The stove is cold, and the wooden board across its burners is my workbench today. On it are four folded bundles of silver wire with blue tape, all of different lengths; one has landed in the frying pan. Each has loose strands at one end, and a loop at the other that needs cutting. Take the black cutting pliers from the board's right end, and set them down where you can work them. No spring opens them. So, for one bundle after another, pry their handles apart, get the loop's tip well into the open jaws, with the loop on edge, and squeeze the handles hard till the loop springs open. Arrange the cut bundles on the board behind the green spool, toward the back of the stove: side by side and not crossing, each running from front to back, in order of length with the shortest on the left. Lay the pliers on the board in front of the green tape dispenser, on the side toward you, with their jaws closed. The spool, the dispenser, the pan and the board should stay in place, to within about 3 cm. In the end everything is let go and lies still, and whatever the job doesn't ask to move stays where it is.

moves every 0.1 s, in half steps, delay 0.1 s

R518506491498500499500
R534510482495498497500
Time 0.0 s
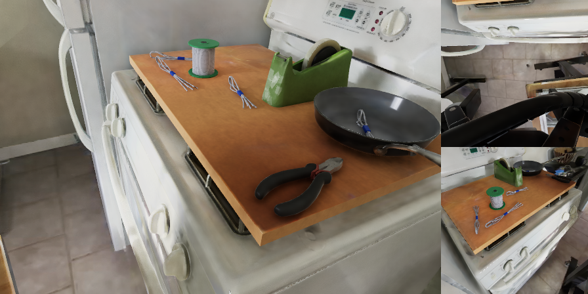C534 R426515385491597521543523412089e375462266

R560516470495496497500
R582522460495496497500
R592524457495494497500
R595526454495494497500
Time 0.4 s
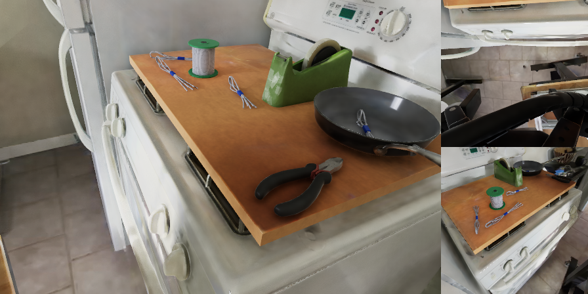C534 R434517380492598519543520412089e375462266

R594526457495492497500
R596526458495492495500
R573520471497494497500
R575520470497494497500
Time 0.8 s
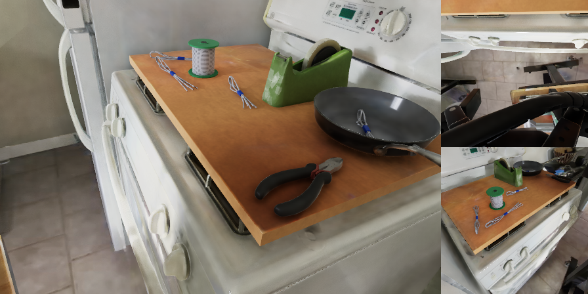C534 R446521373492598516545518413089e377460268

R578522467496494495500
R591524462496494495500
R573520471499494496500
R576522468499494496500
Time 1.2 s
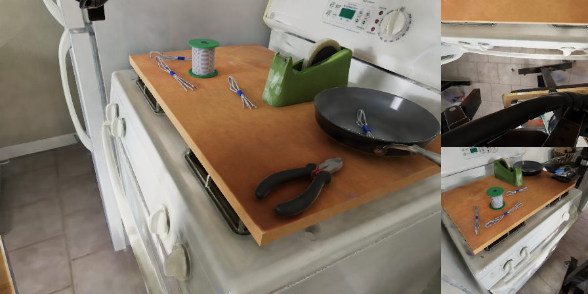C534 R455524369493599515547516413089e379459270

R580524467496494495500
R590526460496494495500
R572520469497494497500
R576522468497494497500
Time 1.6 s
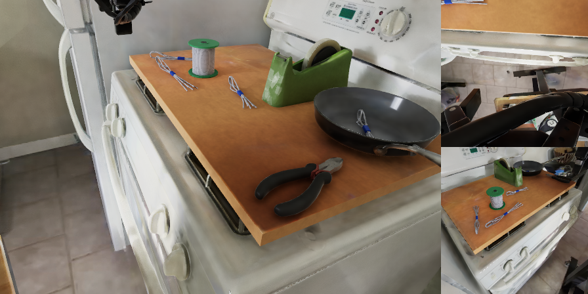C534 R466528363494599513549514414089e382457273

R580522467496494495500
R593524461496494495500
R575518470497494497500
R579520469497494497500
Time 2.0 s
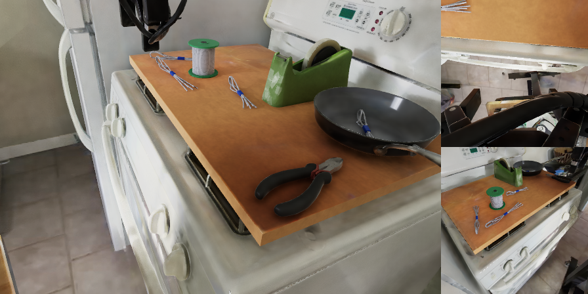C534 R474531359495599512550513414089e385456275

R584518468495492497500
R595520462495492495500
R579514471495494497500
R583518470495494497500
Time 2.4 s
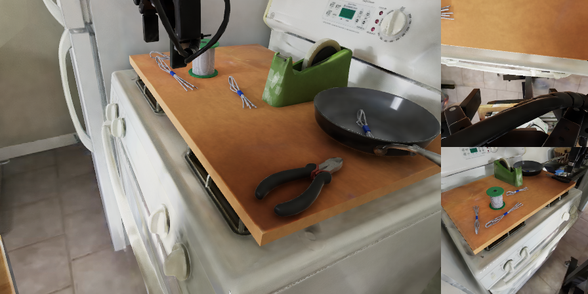C534 R484535353495599510552511415089e390454278

R587520469495494497500
R597524462495492495500
R581518469497494497500
R582520468497494497500
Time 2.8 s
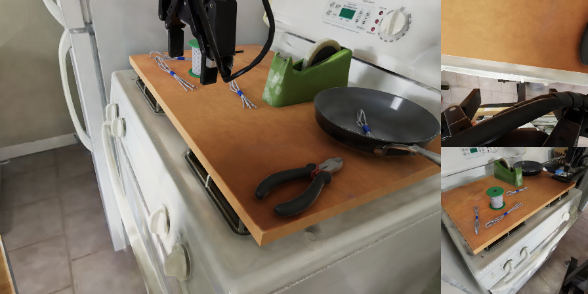C534 R494539349496600508554509416089e395452282

R586522467495494495500
R597526462495492495500
R581520469495494495500
R584524468495494497500
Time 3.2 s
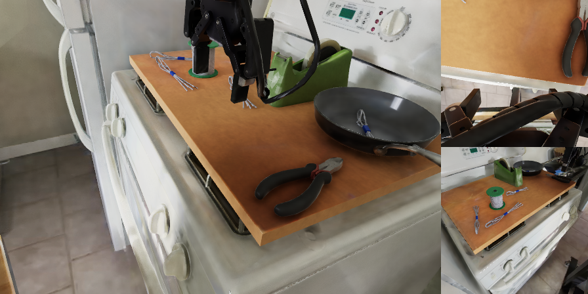C534 R504543344497600507555507417089e401451285

R588526465495494495500
R597530460495492495500
R580524467495494497500
R582528466495494497500
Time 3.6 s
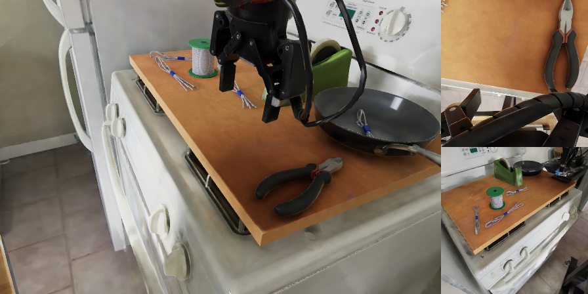C534 R513547339498600505557506418089e408451289

R584530466493494496500
R588532465493492496500
R578528467495494495500
R571526471495494497500
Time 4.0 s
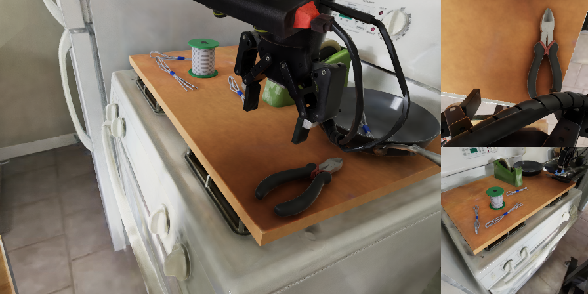C534 R522552335498600503558504419089e415451293

R561524474495494497500
R554520478495494497500
R549516482495496495500
R545512483496496495500
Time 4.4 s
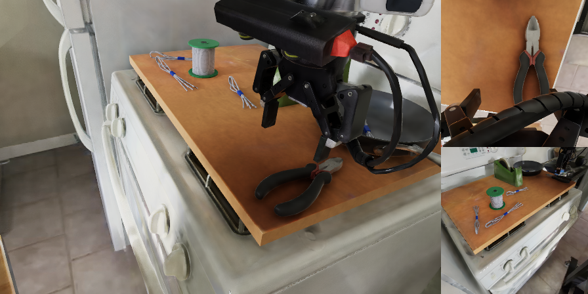C534 R527556333498600502559502419089e420452295

R539508485496496495500
R535508486497496497500
R533508484
R533510484
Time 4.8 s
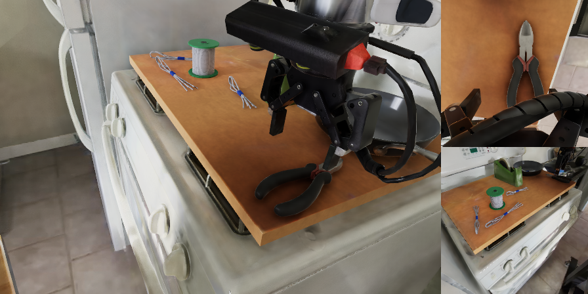C534 R530558332499600501559502419089e423452297

R532510487
R528506488
R524502491
R523498492
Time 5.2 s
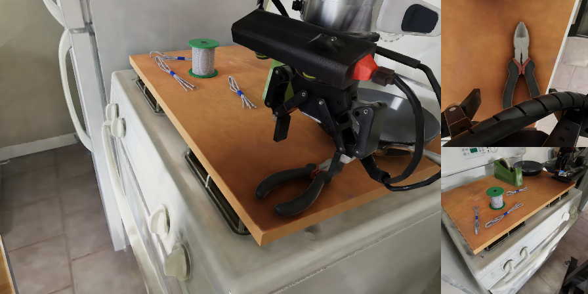C534 R531560331499600500559501419089e424453297

R521496494
R519498493
R513500494
R508502498
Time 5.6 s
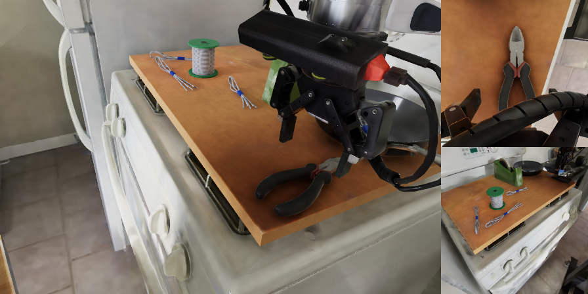C534 R534559330500600500560500420089e425453298

R502502499
hold
hold
hold
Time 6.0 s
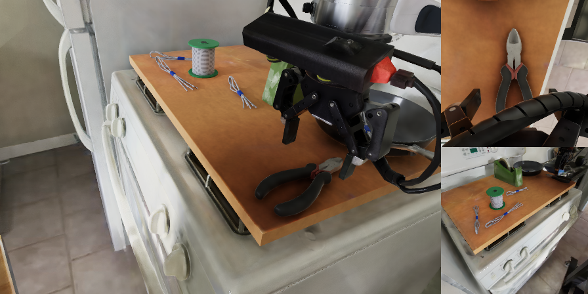C534 R534559330500600500560500420089e426453298

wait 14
R504508499500502500500
R512520497500506500500
R512530497500508500500
R512538497500508500500
R509542495500508500500
R507540496501508502500
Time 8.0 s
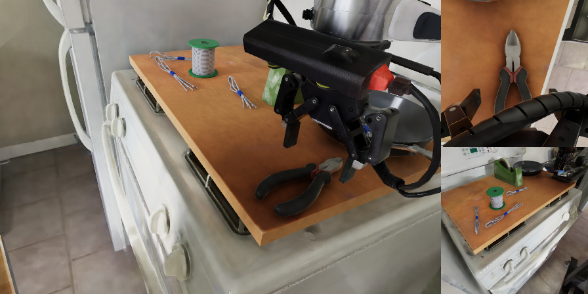C534 R535562330501600500560499420089e427453299

R507536496501508502500
R505528496501508502500
R505526496502506501500
R505526496502506501500
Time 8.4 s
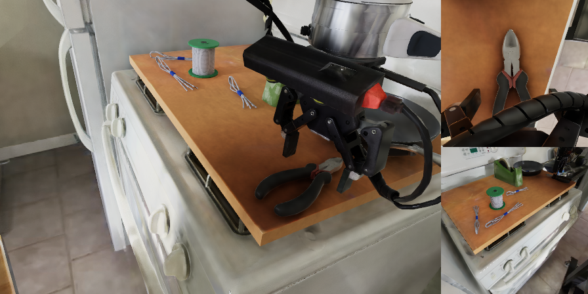C534 R535565330500600499559499419089e429454300

R505524496502506501500
R505520496502506501500
R505516496502506501500
R505514496502506501500
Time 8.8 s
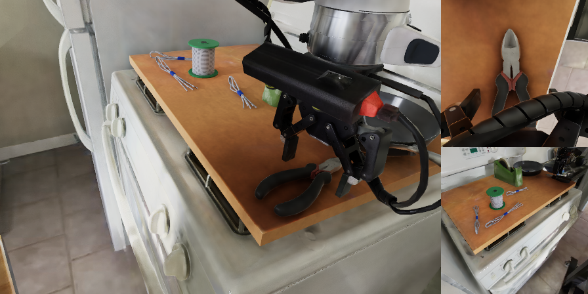C534 R535567330501600499559499419089e429454300

R503512497502506501500
R503512497
R502508499
R501504502
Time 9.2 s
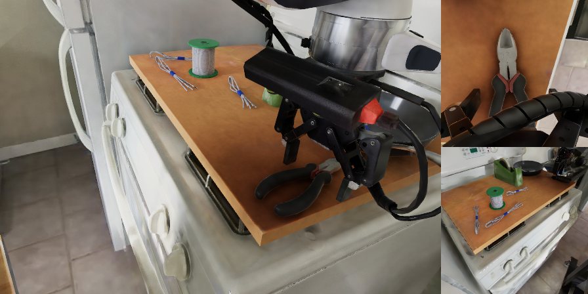C534 R536568329500600499557499418089e430454300

hold
hold
hold
hold
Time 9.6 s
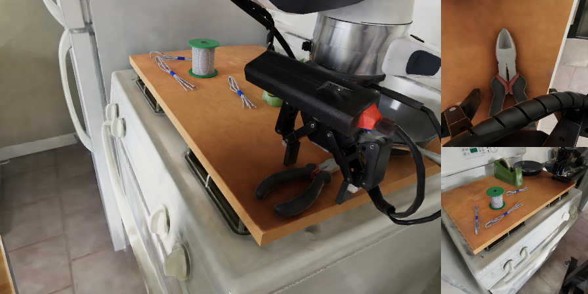C534 R536569329500600500557500418089e430454301

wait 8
R501496502500500500488
R501494502500500500488
R499492502500500500475
R498492501500500500486
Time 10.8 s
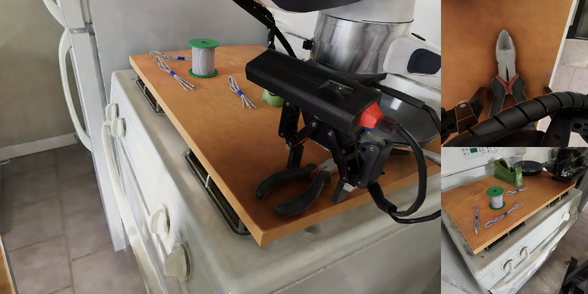C534 R536568329500600500557500418076e430454301

R496492501500500500478
R496492499500500500489
R496494499501500502460
R494496500499500502460
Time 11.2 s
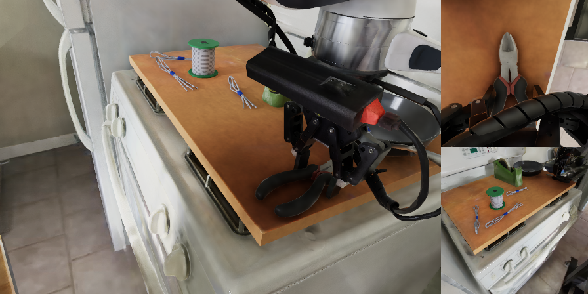C534 R537567330501600500557500418054e430454300

R493498498499500502460
R493500498499500502460
R493500498499500502460
R493500498499500502460
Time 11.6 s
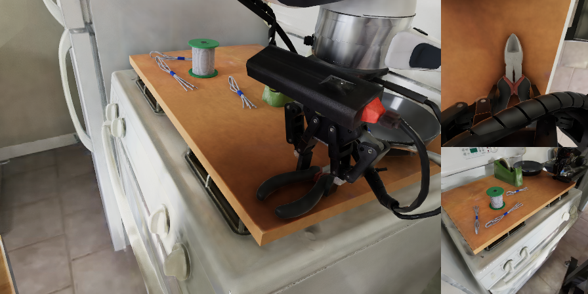C534 R537567330501600500557500418046e430454300

R493498498
R495498497
R496498499
hold
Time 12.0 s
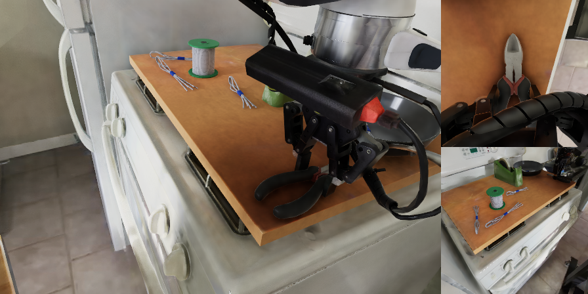C534 R536567329500600500557500418046e430454300

R500488500500494500490
R500478500500490500490
R494470510499476498490
R490464517499460498490
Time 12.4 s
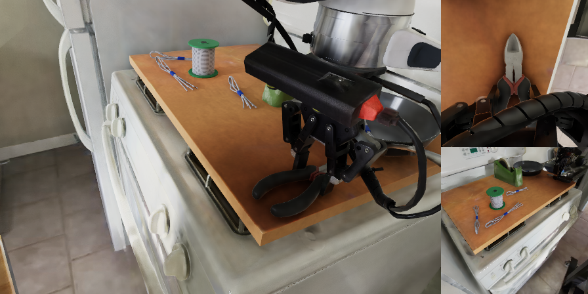C534 R535566330499600500558501419046e429454300

R482466526499450498490
R477472529499444496490
R476480532499442496490
R473486530499440496490
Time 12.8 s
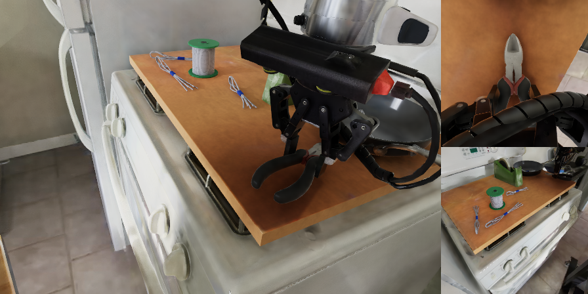C534 R532562335499600500575501434046e427453300

R469492530499440498490
R466496528499440498490
R466496528501440496490
R466496528501438496490
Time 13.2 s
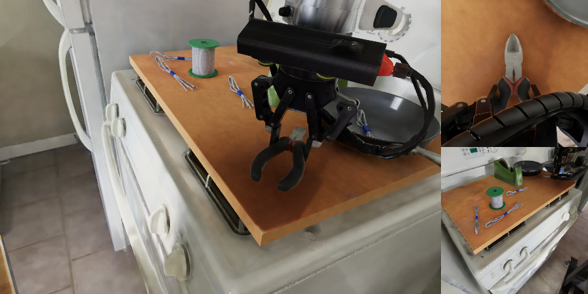C534 R528562341498600500589502454046e425453299

R467496530501438496490
R469496530501438496490
R469498532501440496490
R469498532500440494490
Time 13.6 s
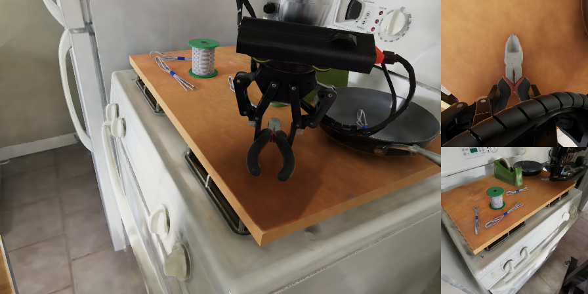C534 R522561346498600500598502480046e422452299

R471498531500440494490
R471498531500440494490
R473500530503440495490
R473502530503440495490
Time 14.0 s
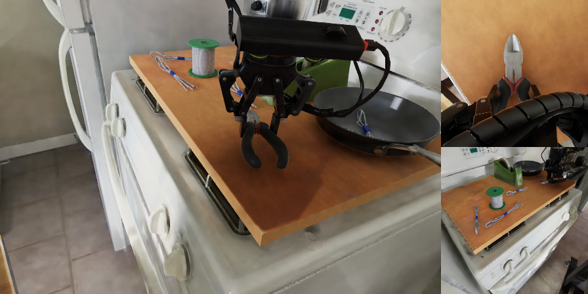C534 R516562353497600499599503511046e421452299

R475506530503442495490
R480508526502448493490
R485508521502456493490
R494512514504462493490
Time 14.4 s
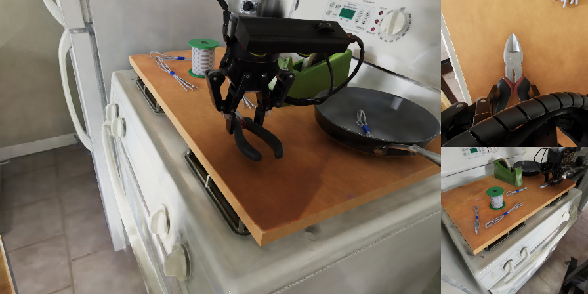C534 R512563358496600499594504534046e420452299

R501514510504466493490
R504514505504470493490
R507516504504478493490
R509518504504484493490
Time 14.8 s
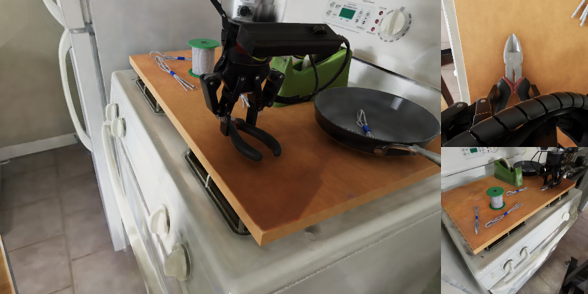C534 R510564358496600498589504545046e419452300

R511520503504488493490
R513516502504490493490
R516512504504492493490
R516508504504494493490
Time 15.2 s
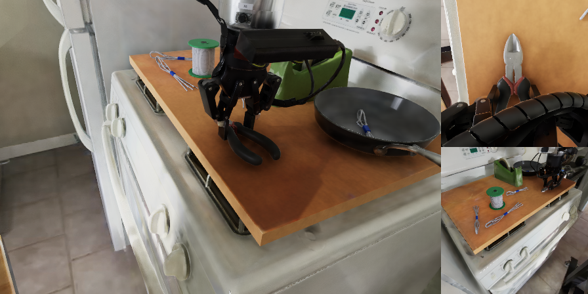C534 R509566358497600499588504547046e419452300

R516508506504494493490
R516508504504494493490
R516508504504494493490
R513506502503494495490
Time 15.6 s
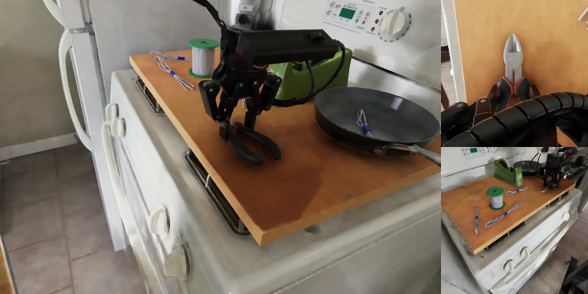C534 R510566359498600500588502548046e419452300

R508504500
R508502498
R506502498
R505500496
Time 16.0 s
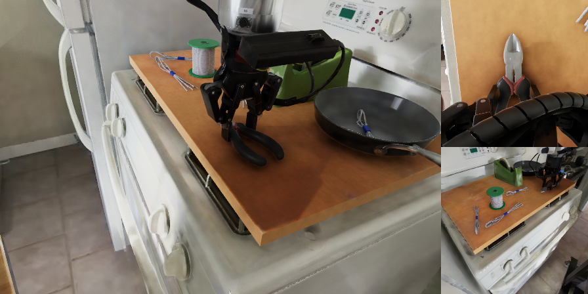C534 R511567359500600501587500550046e420452300

R503500497
R503500497
hold
hold
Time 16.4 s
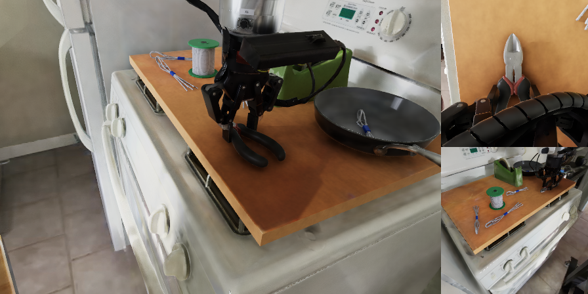C534 R511567359500600500587500550046e420452300

hold
hold
R500498500500500500514
R500498500500500500514
R500498500500500500514
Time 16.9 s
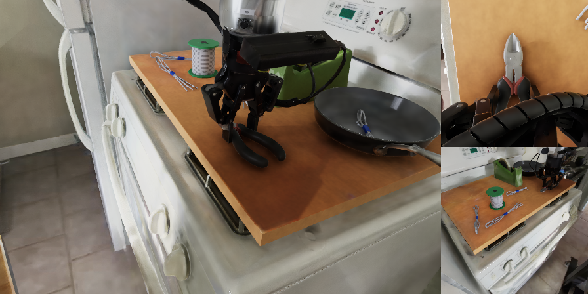C534 R511567359500600500587500550052e420452300

R500500500500500500507
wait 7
R500482500
R500464500
R501452496
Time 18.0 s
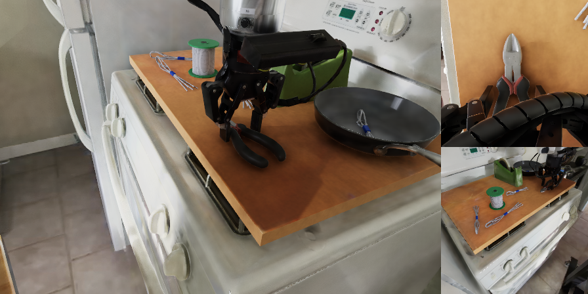C534 R512567359500600501587500550060e420452300

R501446487
R510454464499500502460
R521464442499498502460
R526478430499498502460
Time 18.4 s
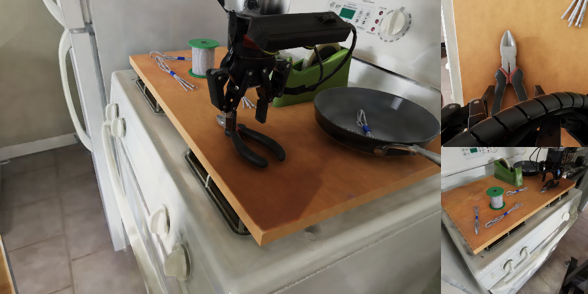C534 R515560356501600501587499550046e418452298

R526490432499496502460
R516494448497496503464
R506504469497498503475
R499514484499498502485
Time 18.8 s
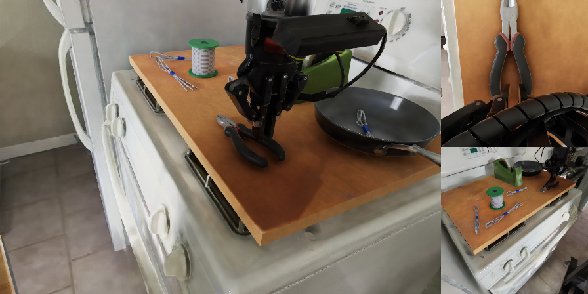C534 R520560347501600501586498551006e418452297

R494522493499498504495
R493526496
R495528497
R496524499
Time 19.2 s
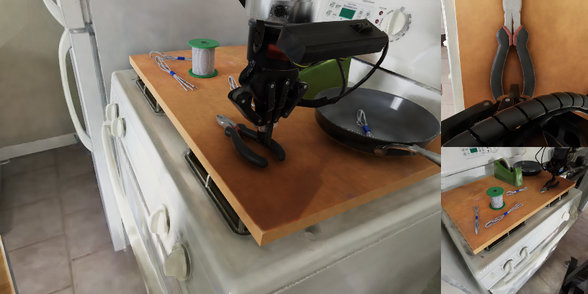C534 R519562346500600499586500551001e419452297

R496522501
R497522503
R497520503
R499516502
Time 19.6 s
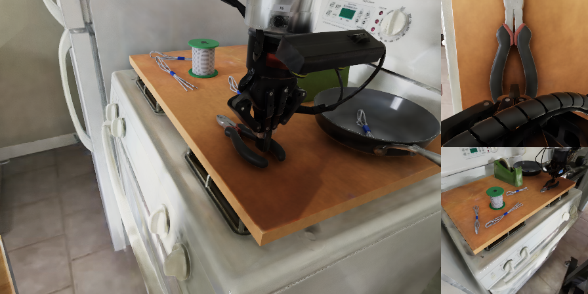C534 R519564346500600499586501552001e420452298

R499514502
R499510502
R497508503
R497508503502500499525
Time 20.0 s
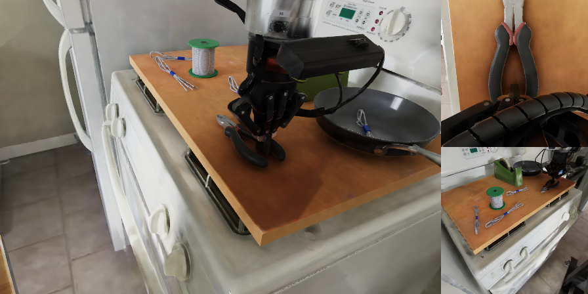C534 R519565346500600499586501552001e421452298

R497510503502500499525
R497508503502500499540
R497506503502502499540
R497504503502502501533
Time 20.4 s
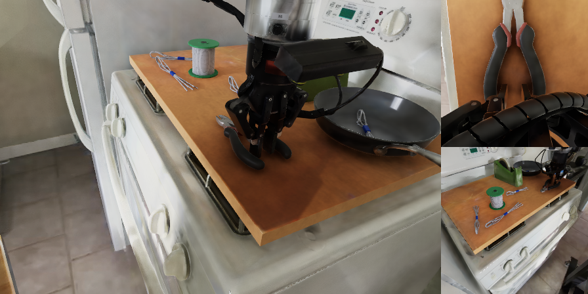C534 R519566346500600499586500552033e421452298

R496504501502502501524
R497504503502502501515
R497502503502502501505
R497500503
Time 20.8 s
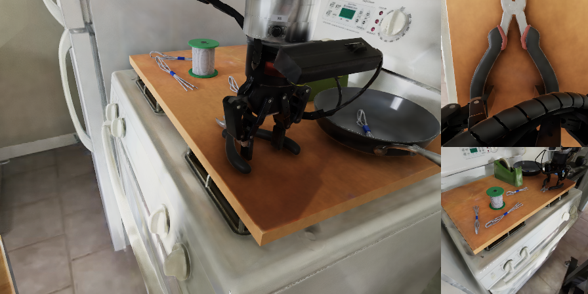C534 R519567346500600500586500551057e421452298

hold
hold
hold
hold
